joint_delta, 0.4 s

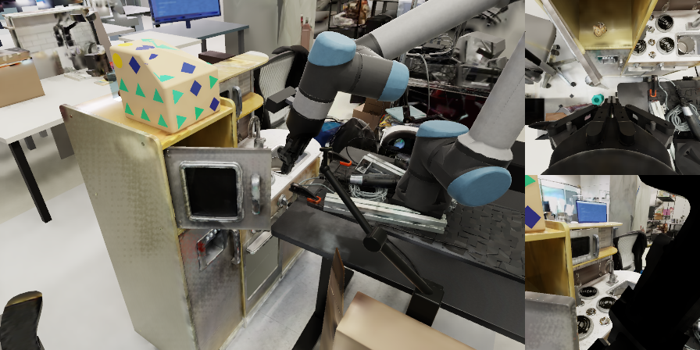R joints -140 -101 129 -131 -100 39, 261 342 449, 28 2 -96, 1 -100 -1, 1. Camera -86 940 869, 48 -69 -54, -82 -57 0

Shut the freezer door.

R526548426573500603499
